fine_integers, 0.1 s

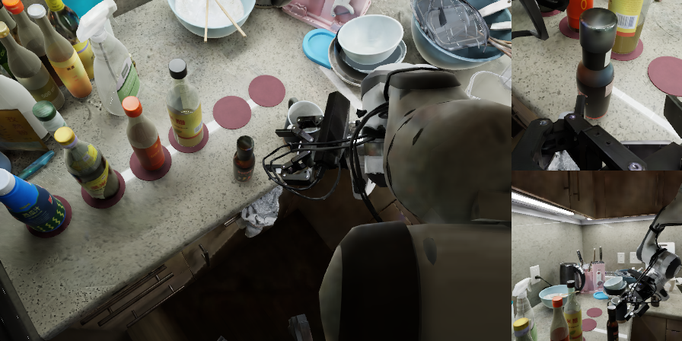R 503 95 106, 26 79 -56, 95 -30 2, 77. Camera 156 201 853, 37 -8 -92, -4 -100 7
50316,9465,10587,-19085,-14220,-10302,7672

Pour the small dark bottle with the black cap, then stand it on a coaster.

47119,11724,7414,-20452,-12460,-11185,7722
